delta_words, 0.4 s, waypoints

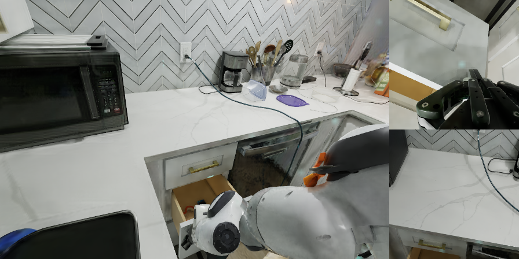R 30 752 416, -22 85 49, -65 25 -72, 3. Camera 477, 3 54 84, 100 -6 0

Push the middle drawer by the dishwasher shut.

R left 31 away 66 tipaway 1 ccw 1 open 1
